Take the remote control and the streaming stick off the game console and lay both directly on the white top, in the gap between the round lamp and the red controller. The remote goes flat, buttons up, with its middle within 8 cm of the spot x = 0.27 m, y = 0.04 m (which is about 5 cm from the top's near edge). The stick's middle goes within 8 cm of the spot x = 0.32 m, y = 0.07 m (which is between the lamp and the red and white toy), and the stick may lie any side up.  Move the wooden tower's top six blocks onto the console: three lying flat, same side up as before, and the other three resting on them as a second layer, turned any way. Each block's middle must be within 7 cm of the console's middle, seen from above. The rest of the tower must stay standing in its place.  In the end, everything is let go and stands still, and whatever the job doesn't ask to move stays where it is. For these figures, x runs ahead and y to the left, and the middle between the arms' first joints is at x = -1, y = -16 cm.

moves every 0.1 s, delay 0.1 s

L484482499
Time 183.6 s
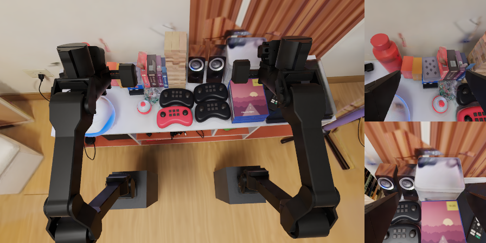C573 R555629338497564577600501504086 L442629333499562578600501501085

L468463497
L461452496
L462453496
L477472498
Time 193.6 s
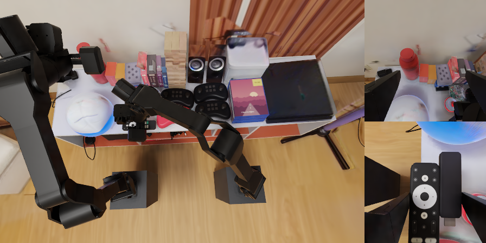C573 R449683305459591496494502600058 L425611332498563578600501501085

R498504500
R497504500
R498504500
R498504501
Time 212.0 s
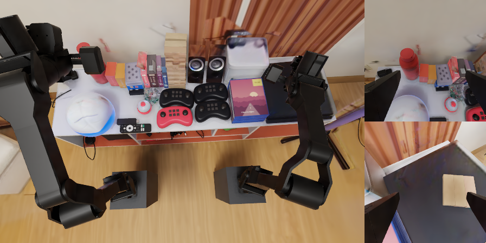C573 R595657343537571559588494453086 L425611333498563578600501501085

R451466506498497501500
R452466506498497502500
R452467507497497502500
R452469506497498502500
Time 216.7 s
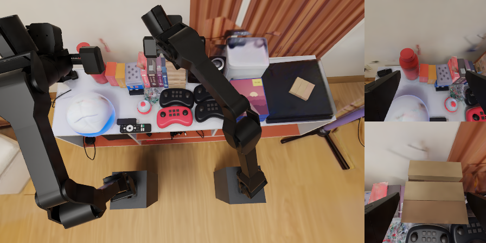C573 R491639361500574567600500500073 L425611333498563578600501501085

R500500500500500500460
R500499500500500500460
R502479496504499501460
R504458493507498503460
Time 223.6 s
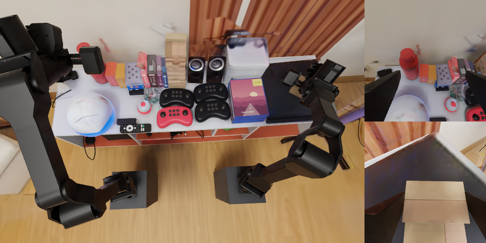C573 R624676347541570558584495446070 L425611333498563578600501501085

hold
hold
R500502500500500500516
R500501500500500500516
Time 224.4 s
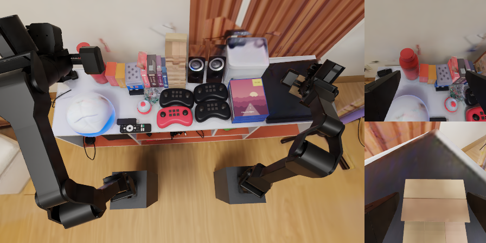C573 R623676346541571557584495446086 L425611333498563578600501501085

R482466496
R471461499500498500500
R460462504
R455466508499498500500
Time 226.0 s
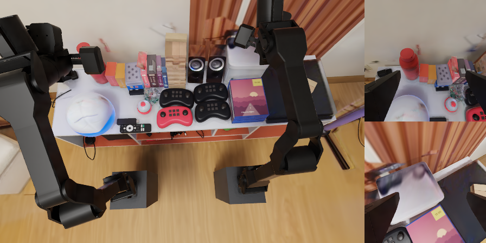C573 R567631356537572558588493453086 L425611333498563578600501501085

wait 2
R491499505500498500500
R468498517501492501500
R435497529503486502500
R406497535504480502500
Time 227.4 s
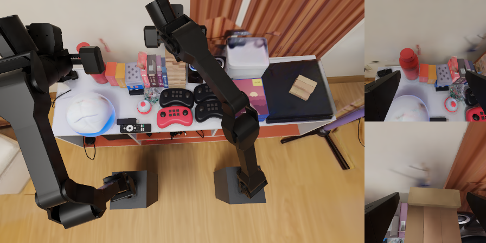C573 R492634370498567574600502501086 L425611333498563578600501501085

hold
hold
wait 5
R500502501
R500503502500500499500
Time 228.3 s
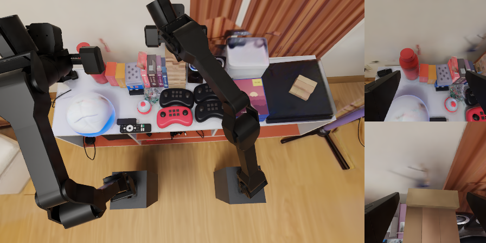C573 R492634370498567574600502501086 L425611333498563578600501501085

R500505502
R499505502499500499500
R499504501
R500503501
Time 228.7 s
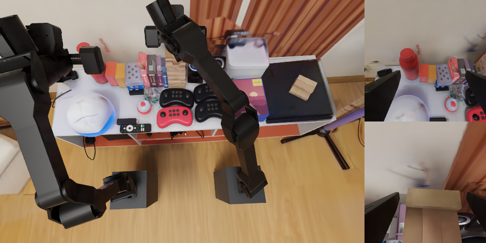C573 R492636371499568574600501501086 L425611333498563578600501501085

R500504502
R500505503
R499504502
R499505502
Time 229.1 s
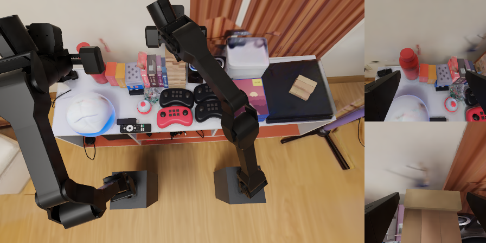C573 R492637372499567574600501500086 L425611333498563578600501501085

R500506503
R500505503
R500505502
R500505502
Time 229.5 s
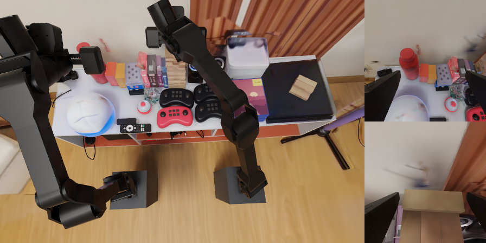C573 R492639373499568574600501500086 L425611333498563578600501501085

R500503502
hold
hold
hold
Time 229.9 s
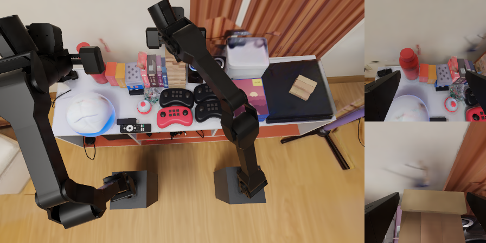C573 R492639373499568574600501501086 L425611333498563578600501501085

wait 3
R500499500500500499460
R500500499500500499460
R501499499500500500460
R500499500500500500460
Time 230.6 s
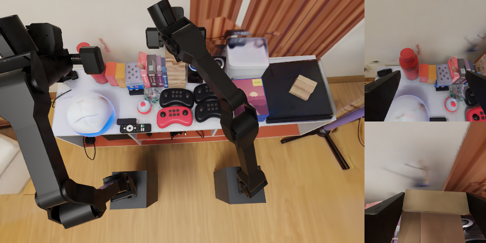C573 R492639373499568574600501501071 L425611333498563578600501501085

R502479497503499501460
R504458493507498503460
R512453490508498503490
R521459490507498502490
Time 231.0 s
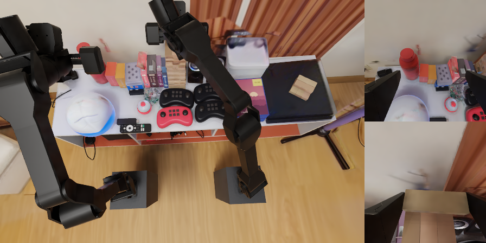C573 R494627371495562578600504503071 L425611333498563578600501501085

R530470489505498501490
R536472488505498502490
R538473488506498502490
R539472487506498502490
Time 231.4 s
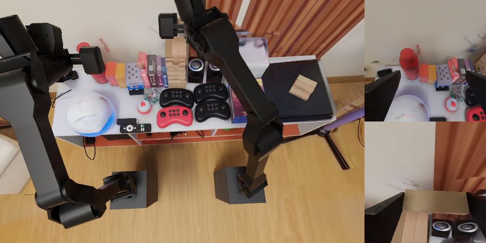C573 R507615366492556583600506506071 L425611333498563578600501501085

R538473487505498502490
R539473487505498502490
R523484492503499501490
R507495498
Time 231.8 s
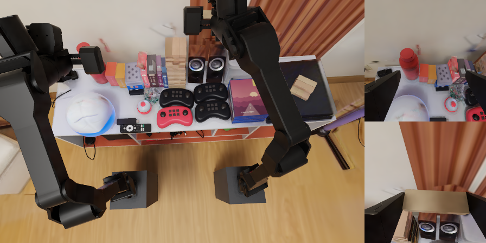C573 R522604362488550586599508509071 L425611333498563578600501501085

hold
hold
hold
hold
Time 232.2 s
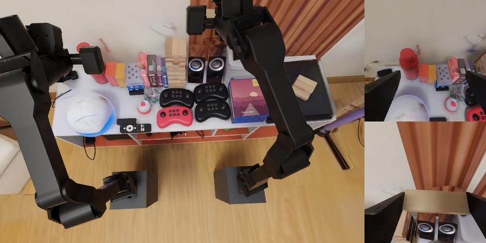C573 R521604362488550586599508509071 L425611333498563578600501501085

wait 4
R504502502
R513509507499502499490
R527517513499505498490
R541526517499507498490
R555536519498509497490
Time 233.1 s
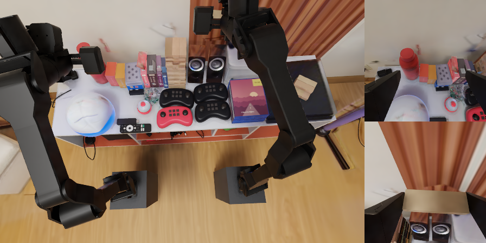C573 R531611366495551586600506502071 L425611333498563578600501501085

R567542517497511497490
R576548512496512497490
R584553503495514497490
R589557493495514497490
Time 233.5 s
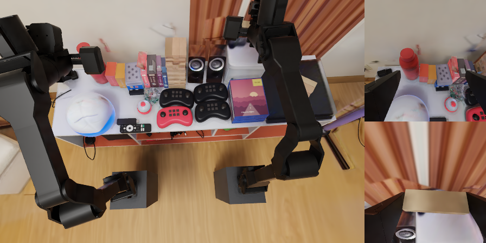C573 R561630371511556582599502485071 L425611333498563578600501501085

R588558483495514497490
R584558473496514498490
R577555464496514498490
R569552458496513499490
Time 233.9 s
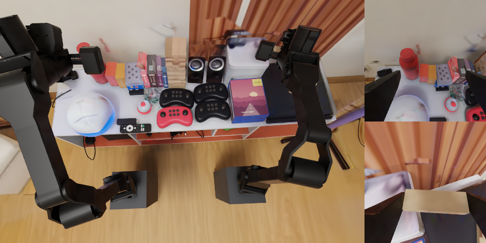C573 R596653360529560574594498465071 L425611333498563578600501501085

R557546455496511499490
R545540456497510500490
R533533462498508500490
R523524470498506500490
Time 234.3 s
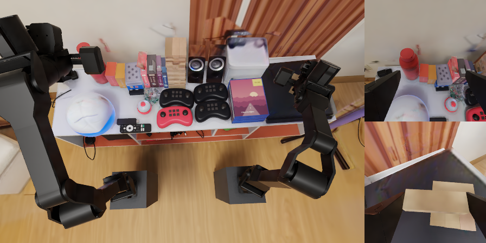C573 R615669342539563567588496452071 L425611333498563578600501501085

R513514482499503500490
R504505493
hold
hold
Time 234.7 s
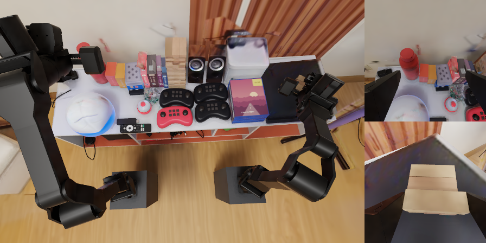C573 R618673338541564565586496450071 L425611333498563578600501501085

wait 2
R500502500
R500503500
R500504500
R500504500
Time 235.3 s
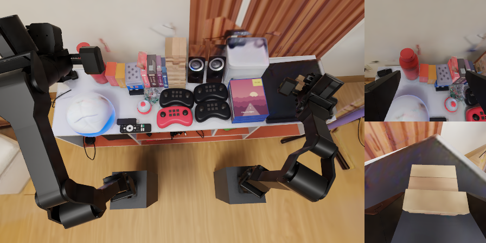C573 R618673338541563565586496450071 L425611333498563578600501501085

R500504500
R500505500
R500505500
R500506499
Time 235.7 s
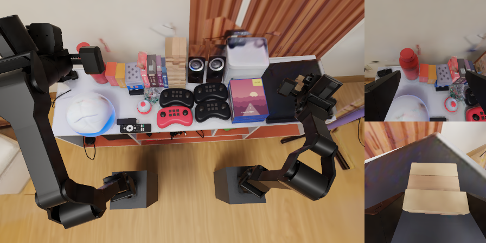C573 R618675338541563566586496450071 L425611333498563578600501501085

R500506499
R499505500
R499506500
R500506500
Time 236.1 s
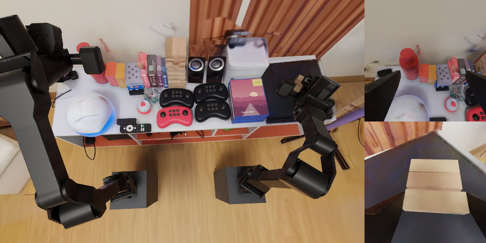C573 R618676338541563566587496450071 L425611333498563578600501501085

R500506500
R500506499
R500505499
R500506499
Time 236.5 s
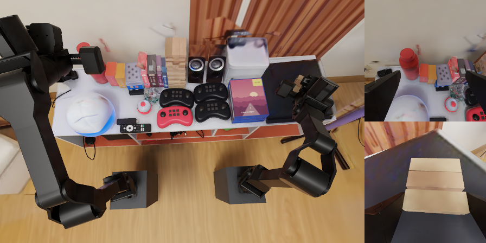C573 R618677338541562566586496450071 L425611333498563578600501501085

R500500500500500500490
R500500500
hold
hold
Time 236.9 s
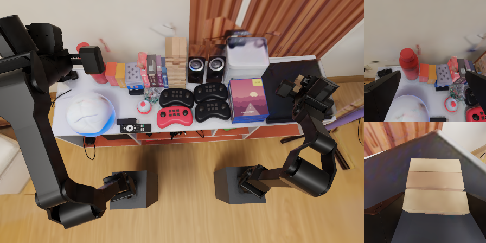C573 R618677338541562566587496450071 L425611333498563578600501501085

R500502499
R499502500499500500516
R500501499500500500516
R500501499500500500515
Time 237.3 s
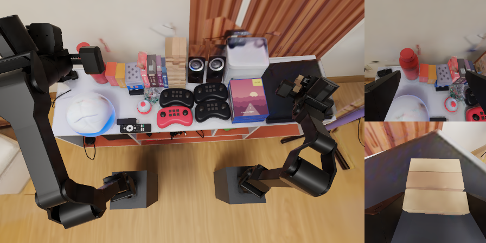C573 R618678338541563566586496450086 L425611333498563578600501501085

hold
R498487498
R494478495
R488465488
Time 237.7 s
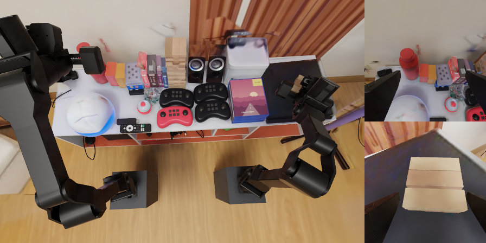C573 R617674337541563566587496450085 L425611333498563578600501501085

R484458482
R489472488
R497490496
hold
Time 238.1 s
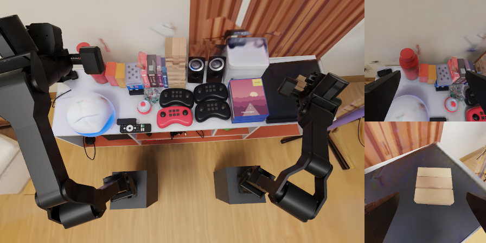C573 R613663333541563566587496451085 L425611333498563578600501501085

hold
hold
hold
hold
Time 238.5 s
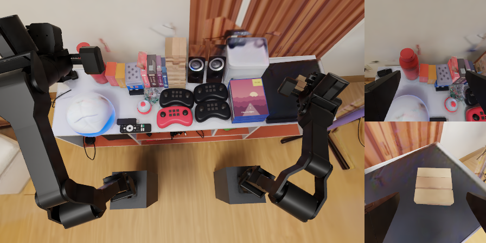C573 R613663333541563566587496450085 L425611333498563578600501501085

hold
hold
hold
hold
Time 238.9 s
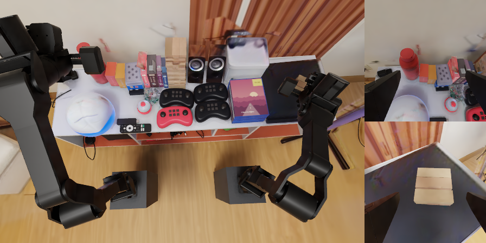C573 R613663333541563566587496450085 L425611333498563578600501501085

hold
hold
hold
hold
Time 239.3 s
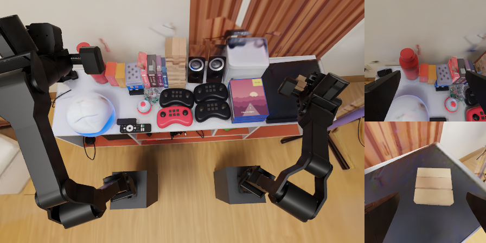C573 R613663333541563566587496450085 L425611333498563578600501501085

done
